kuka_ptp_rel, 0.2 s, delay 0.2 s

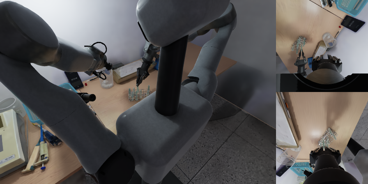R joints 99 40 -146 107 -113 5 55, 390 -231 105, 2 46 -89, -100 3 -1, 10. L joints 89 81 -64 -108 61 -2 -6, 517 -113 250, 49 -59 -64, 87 35 35, 28. Camera -160 258 733, 54 -49 -69, -67 -74 0

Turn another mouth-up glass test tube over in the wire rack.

R: PTP_REL {A1 -0.19, A2 -1.37, A3 0.21, A4 0.08, A5 -0.74, A6 0.09, A7 -0.11}
R: GRIP(0.0)
L: GRIP(28.1)
